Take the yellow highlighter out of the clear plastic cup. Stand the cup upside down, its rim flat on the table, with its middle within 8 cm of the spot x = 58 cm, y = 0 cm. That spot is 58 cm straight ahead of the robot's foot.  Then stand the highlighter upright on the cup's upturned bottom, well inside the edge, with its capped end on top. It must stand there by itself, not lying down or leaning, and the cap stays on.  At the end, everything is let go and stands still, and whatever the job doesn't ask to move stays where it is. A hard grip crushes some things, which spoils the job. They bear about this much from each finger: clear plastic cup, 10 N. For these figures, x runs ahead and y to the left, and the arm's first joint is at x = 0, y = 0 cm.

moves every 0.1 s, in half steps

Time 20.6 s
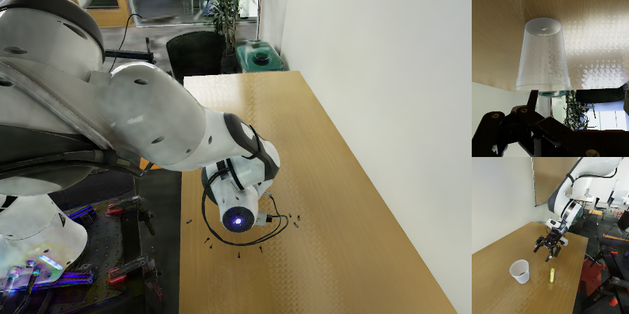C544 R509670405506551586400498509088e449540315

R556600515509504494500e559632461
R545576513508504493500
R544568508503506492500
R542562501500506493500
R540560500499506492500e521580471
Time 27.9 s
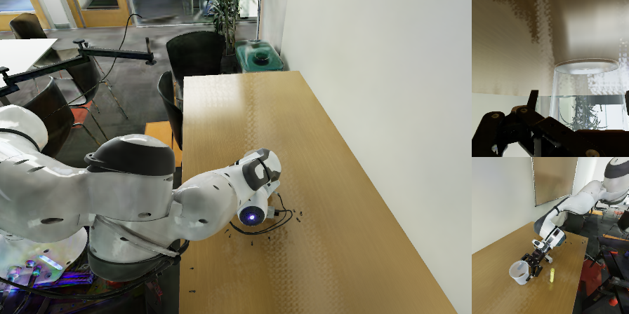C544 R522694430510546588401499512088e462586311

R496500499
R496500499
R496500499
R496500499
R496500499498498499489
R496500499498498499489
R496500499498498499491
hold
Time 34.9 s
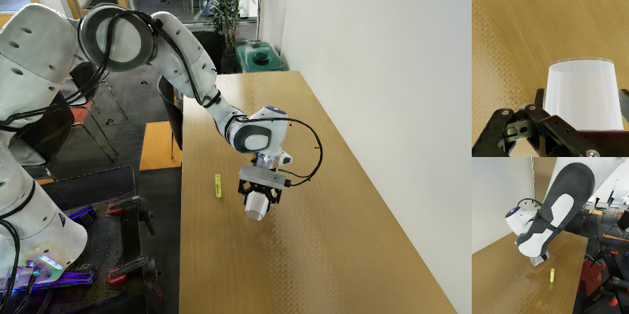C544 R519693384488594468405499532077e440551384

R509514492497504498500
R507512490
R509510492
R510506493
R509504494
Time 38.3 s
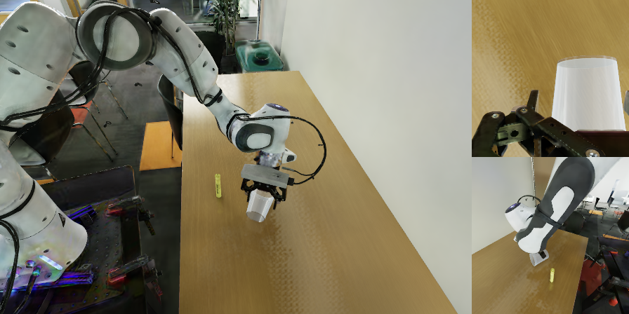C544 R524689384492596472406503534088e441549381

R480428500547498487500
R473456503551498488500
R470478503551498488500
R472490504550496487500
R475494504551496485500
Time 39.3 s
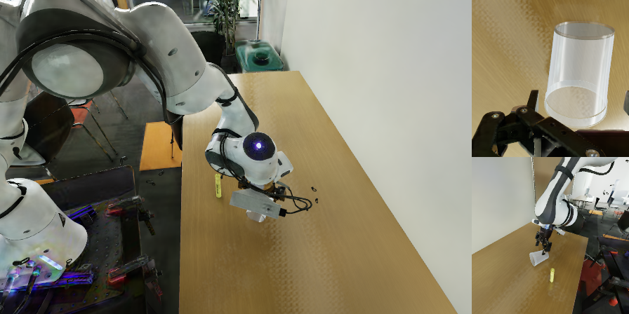C544 R524680388512593535406500534088e447534343

R485504496545496483500
R487514500545498483500
R489524504545498483500
R488530506533498489500e525590356
R486532509519498494500e518572409
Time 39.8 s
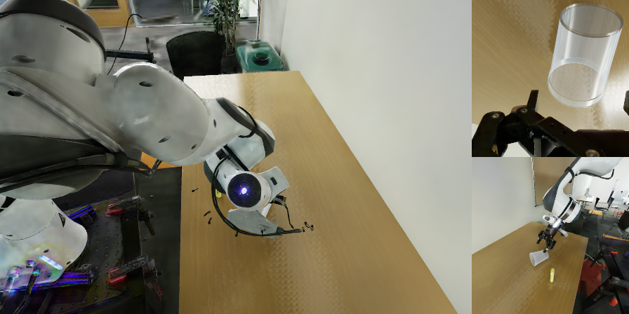C544 R525677386521579558406501534088e450541315

R482532514508498499500
R482528521
R482524521
R484524515
R485524506
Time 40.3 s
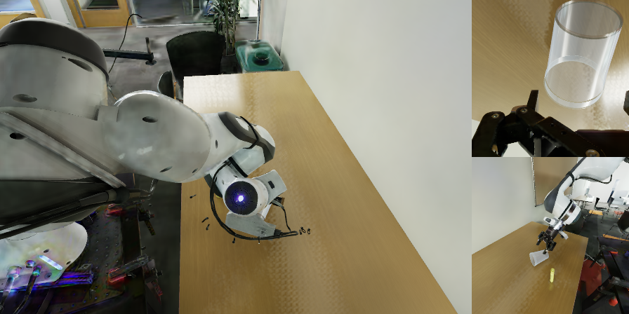C544 R524679389522577560406501533088e451546309

R489520502
R494514498
R498508493
R502504494
R504500495
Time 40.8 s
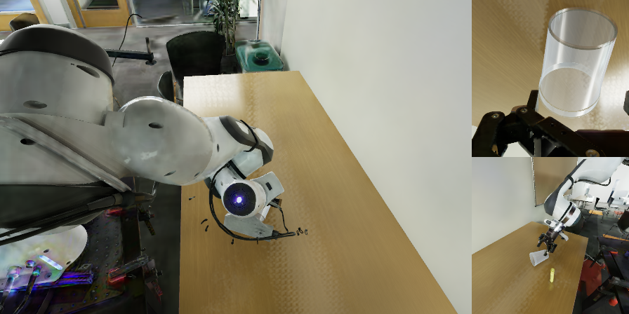C544 R522682388521578560405501532088e452547310

R503498500
hold
hold
hold
hold
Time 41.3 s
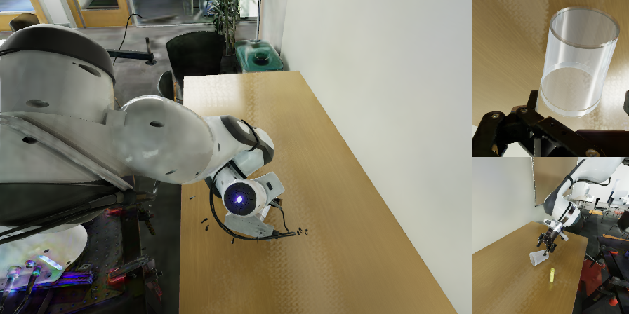C544 R523682389521578559406500533088e452547310

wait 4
R498512499499502502500
R498526499
R500526500
R502532501
R505536504
R505534504
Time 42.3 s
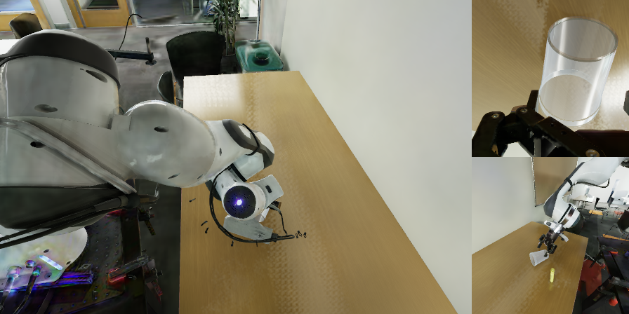C544 R522685388520578559406500533088e453549310

R505534504
R505534504
R506532505
R506530505
R506530505
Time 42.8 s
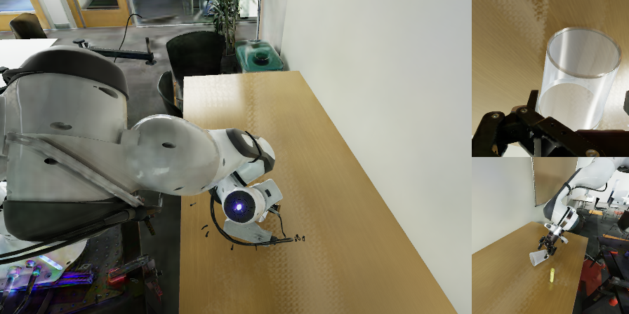C544 R522689388520578559406499533088e454553309

R505526504
R505520504
R505516504
R505512504
R505512504
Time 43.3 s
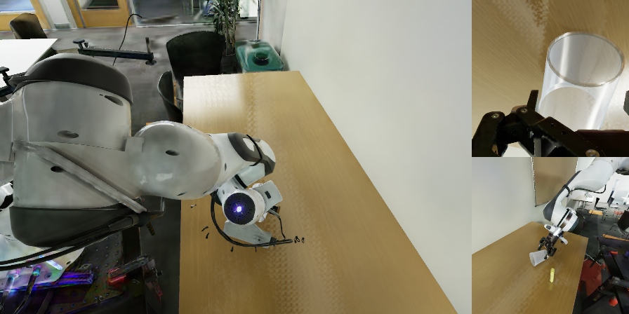C544 R522690388521578559406500533088e455555309

R505510504
R502510504
R502506504
R502502504
R503498502
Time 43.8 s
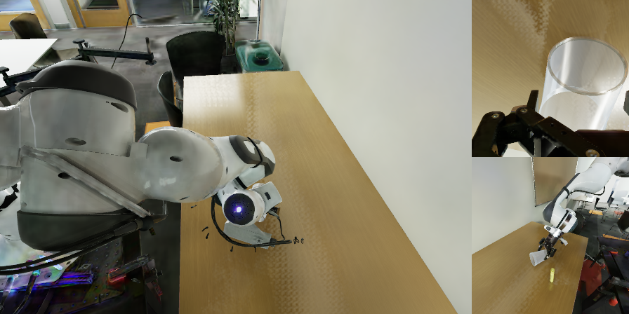C544 R522692388521578559406500534088e456556309

R503496502
R502494501
R500496500
hold
R497498498
R497498498
R497498498
R497498498
hold
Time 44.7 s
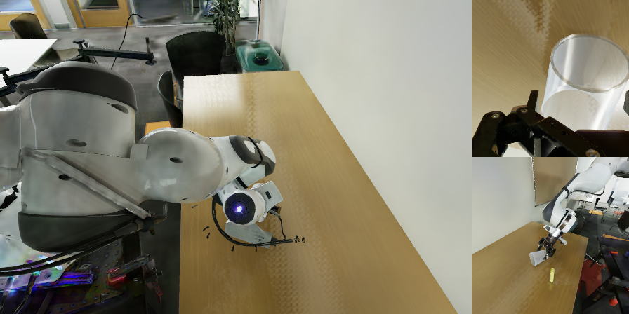C544 R523692388521578559406501534088e456557309

R496498499
R496500499
R494500501
hold
hold
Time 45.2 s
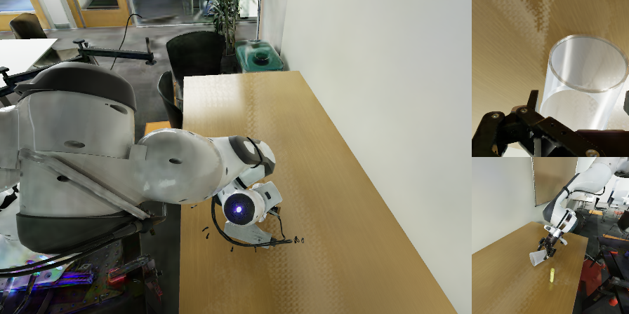C544 R522692388521578559406500534088e456557308

hold
hold
hold
R501500498500502500488
R501500498500500500488
R500500500500500500490
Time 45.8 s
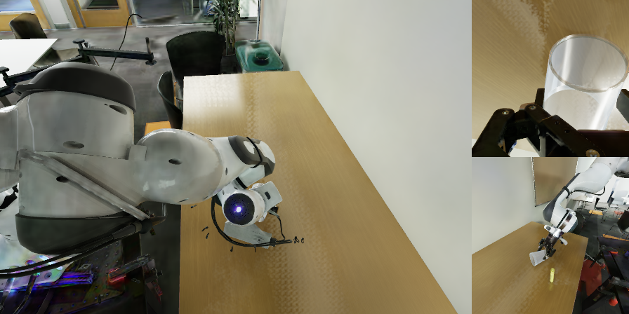C544 R522691388521578559406500534076e455557308

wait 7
R504500508
R506500515
R506500515
R508500519
R512502521
R513502520
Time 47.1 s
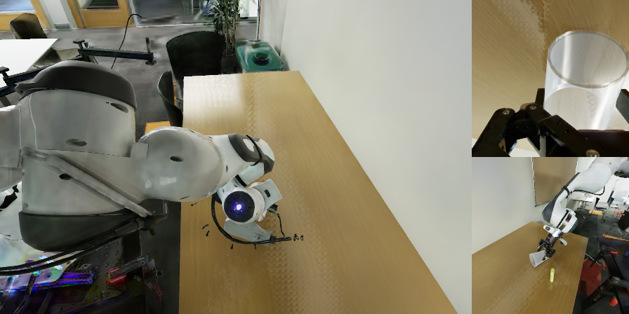C544 R522691391521578559406500533076e456557309

R514506515
R514508511
R514512505
R513516502
R513516502
R512516501
R512514501
R512514501
R512514501
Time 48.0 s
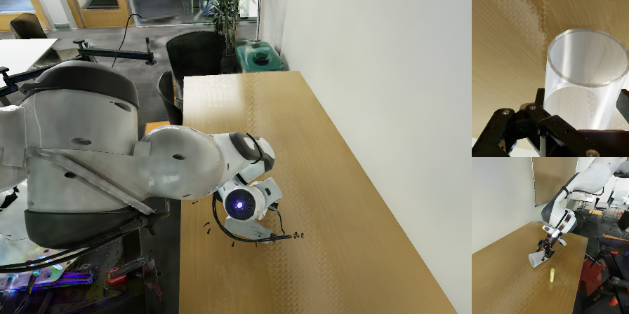C544 R522691392521578560406499533076e456557310

R512514501
R509514502
R506514499
R502512497
R501512496
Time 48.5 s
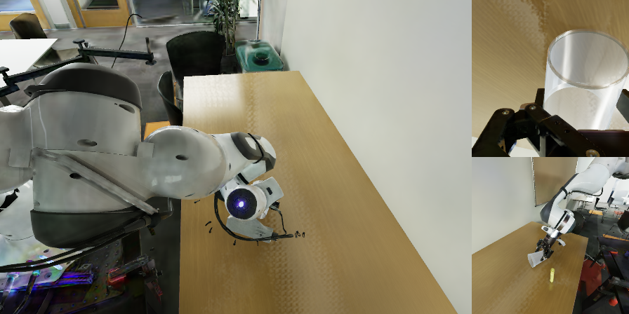C544 R524691393521577560406500534077e457558310

R499512494
R499510494
R499510494
R498510493
R498510493
R498510493
R498510493
R498510493
R498476493500502500500
R497444490503502500500
R492428484511502498500
R485414476521500496500
R474416468529500494500
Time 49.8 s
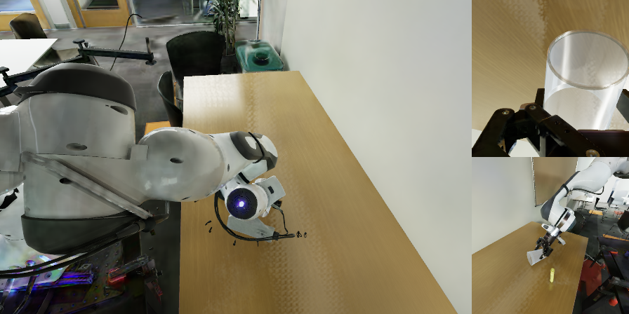C544 R525687392523575562407500536077e455557307

R465428464535496493500
R463440470535496493500
R469454485529494494500
R474458498525494493500
R478458506523494492500
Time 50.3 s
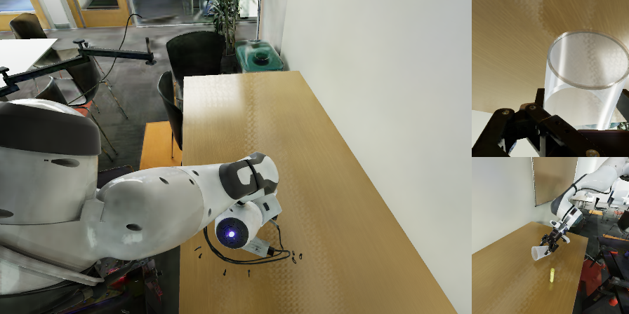C544 R522683385525566571407497536077e448559292

R480454507524494491500e463514443
R480452503526494492500
R480452497527496490500
R482454497522496491500e459512445
R484456501517494490500
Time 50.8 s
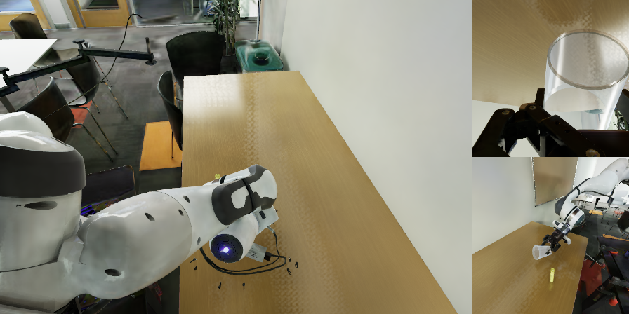C544 R520682383526559576407495536077e445563285

R488458506513494492500
R490458510510494493500
R490458510509494494500
R490458510509494494500
R490466503506494495500
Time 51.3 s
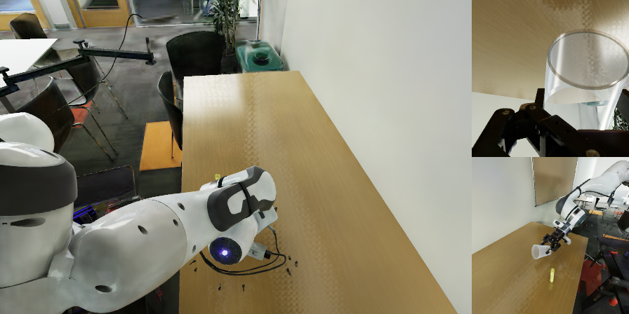C544 R520678385527555579406495535077e443565283

R491478496504496495500
R493488492
R495494494
R497498498
hold
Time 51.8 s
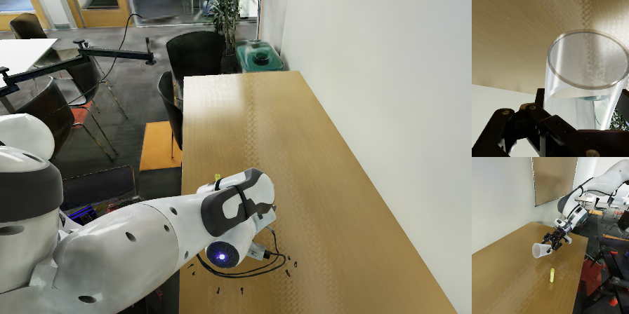C544 R519676384527553580406496533077e441564281

hold
hold
R503504502
R502504504
R503504502
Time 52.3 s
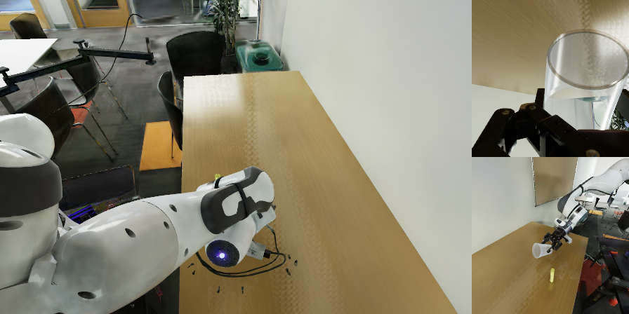C544 R518676385526553580406497533077e441563281

R504504501
R504504498
R505504496
R505504496
R504504498
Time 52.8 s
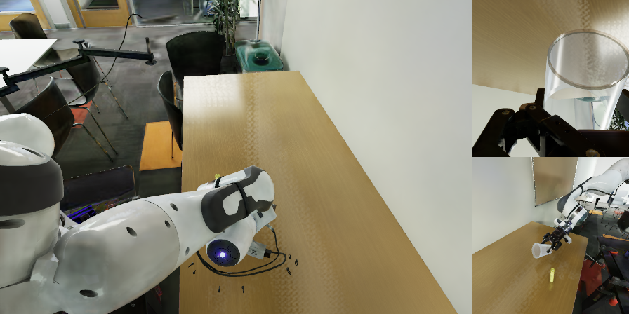C544 R519676385526554580406497533077e441563281

R501504498
hold
hold
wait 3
R500500500513526537500
R500500500524550572500
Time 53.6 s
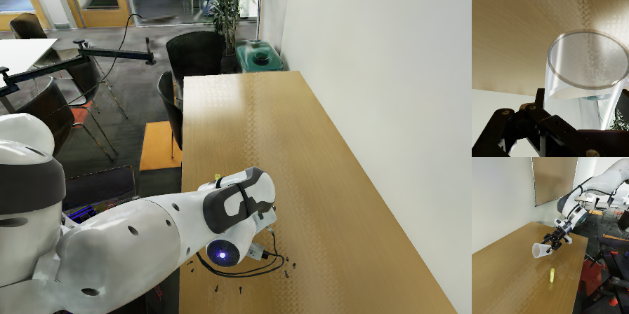C544 R519676384527554580409487539077e442562282

R500500500533566599500
R502496501537572612500
R502494501539576616500
R501492498539578619500
R498494499541578620500
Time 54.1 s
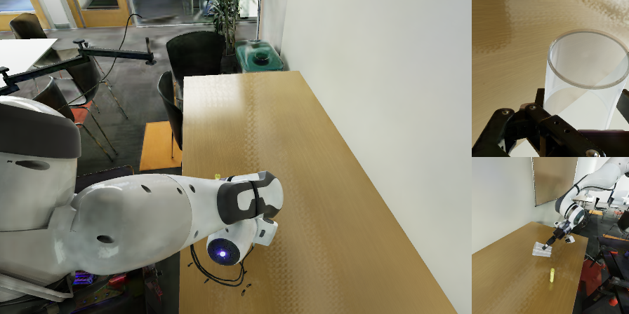C544 R520677384527554580468427560077e445555290

R496496499539580621500
R494498498541580623500
R493500500541580623500
R490502500541582623500
R487504500543582624500
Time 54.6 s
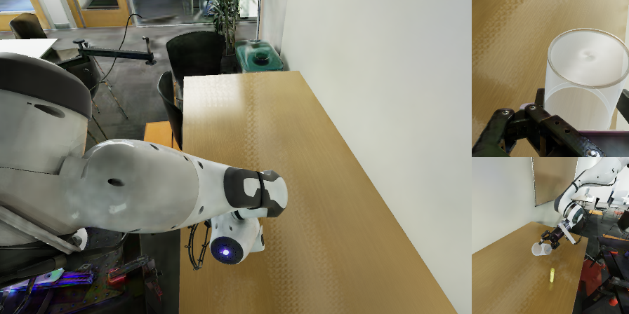C544 R521676384527554579556424533076e447549298

R487504500544582625500
R486506502544582625500e505476536
R487506500543584627500e505478536
R484506501543584629500
R483522502531560595500
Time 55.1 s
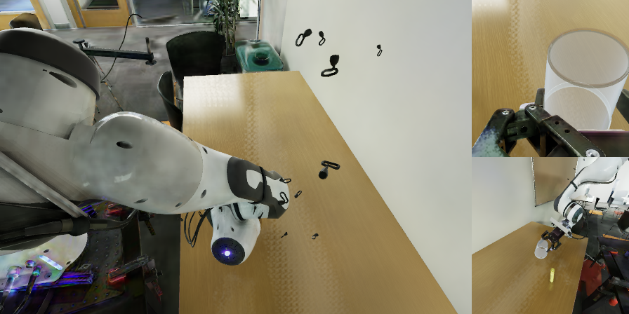C544 R521676384527554579596483479076e448545303

R483540502519538562500
R482554501511518533500
R480558503508510519500
R482558507509506512500
R484556508508504509500
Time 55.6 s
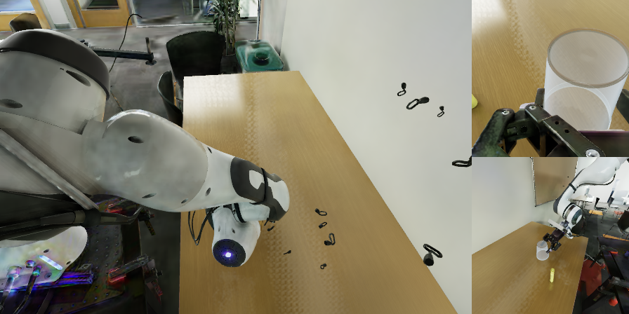C544 R520680383527556578594501467076e449546306

R486554509508502506500
R484550511506502505500
R484546511506500505500
R483546512505500504500
R483546510
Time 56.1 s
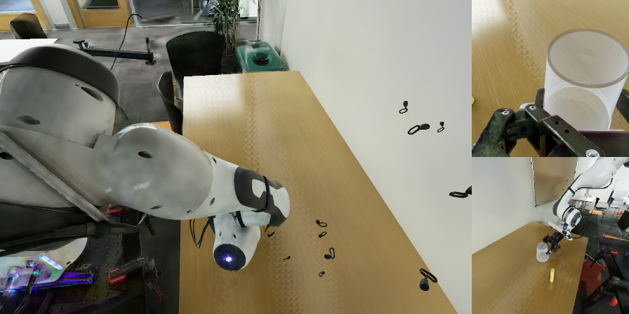C544 R521684383527556579594503466076e451549305

R483542510
R481540508
R481536508
R481534508
R481532508
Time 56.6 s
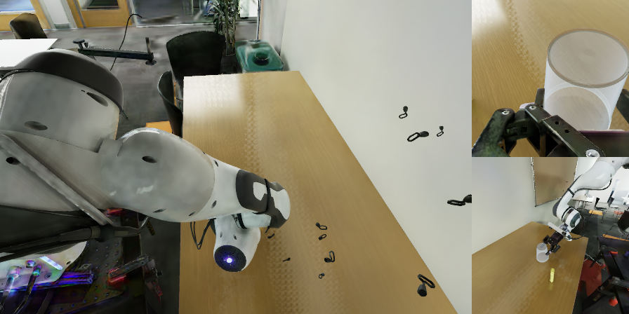C544 R521685383527556579594504466076e452551305

R480532510
R482528507
R489522504
R497510500
hold
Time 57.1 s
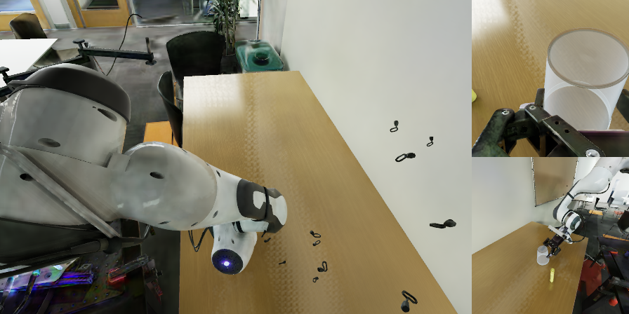C544 R518689385526554580594505467077e453554304

hold
hold
hold
hold
hold
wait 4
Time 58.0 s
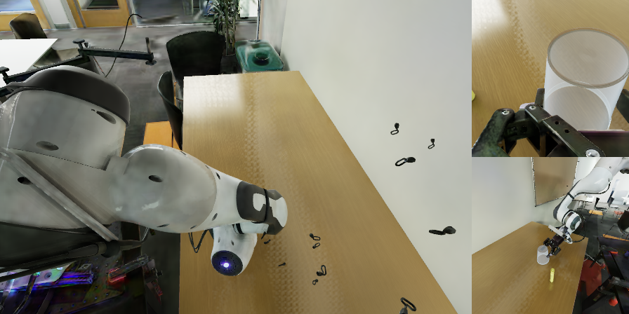C544 R519689384526554580594505466077e453554303

hold
hold
R496500502500500500511
R496500502500500500511
R496500502500500500510
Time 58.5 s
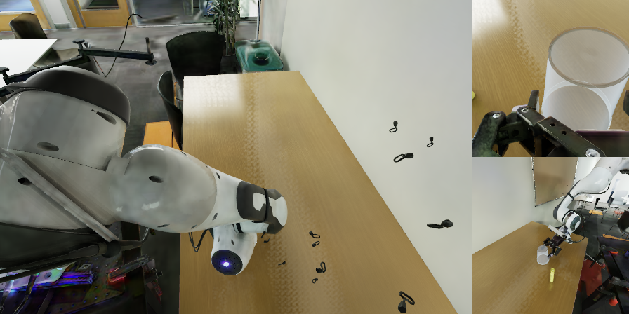C544 R519689384526555580594505466087e452554303

hold
R499496502
R500496500
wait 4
R496484492
R493472482
R482446454
R471424429
R454394431500498500472
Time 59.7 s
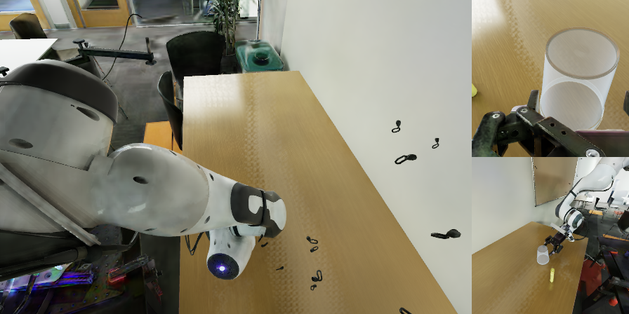C544 R518685378528555579593503464087e449550301

R438372446499496502472
R417366488498494503475
R401368523494494505484
R391398546491494506494e417364588
R392428552489496504500e431386593
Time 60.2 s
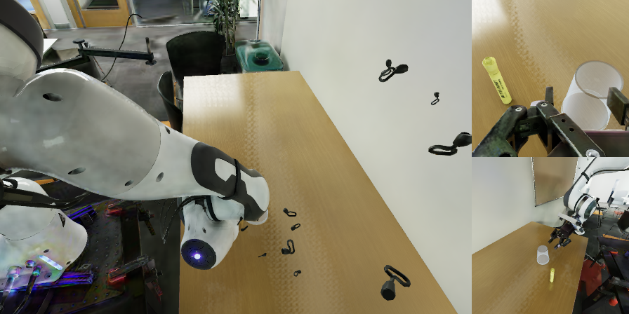C544 R505667378527556578594502466060e437531303

R397452548488496503500
R405478544488496499500
R417496541490498497500
R429508535490498497500
R454508525492498497500
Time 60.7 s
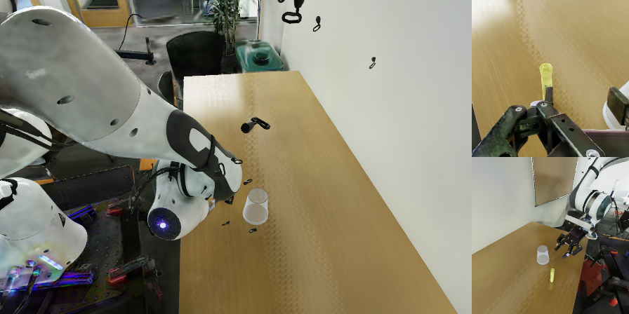C544 R488665387525560576594502467060e432522312

R470512520494500498500
R482514517
R486518515
R489520514
R492520514
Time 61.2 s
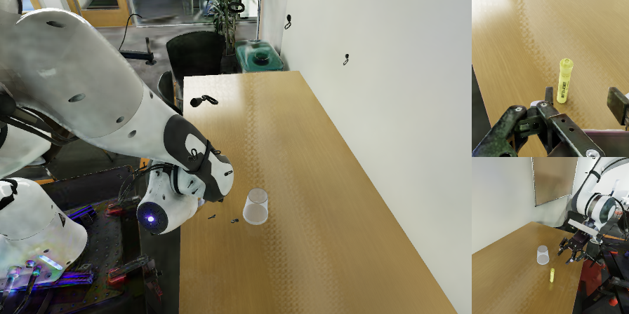C544 R482668390526561575594500467060e433523314

R496520512
R499520512
R500520510
R502520511
R503518510
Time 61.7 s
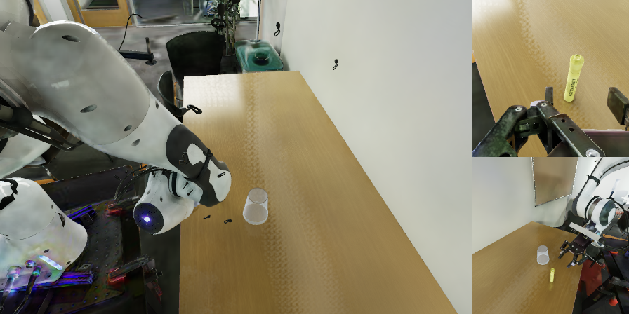C544 R479671391526561575594500467060e435525313

R507512508
R512508504
R515506504
R518506503
R518504503
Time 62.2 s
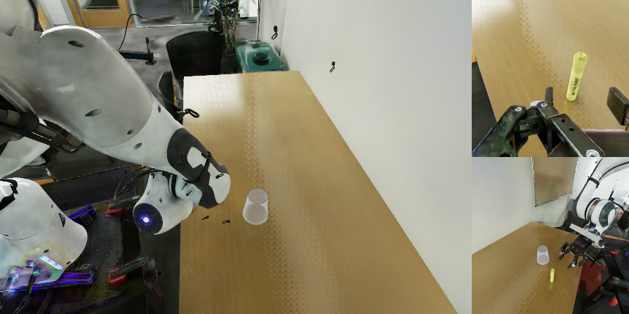C544 R479672391526561575594501467060e436526313

R515504504
R512502504
R508502503
hold
hold
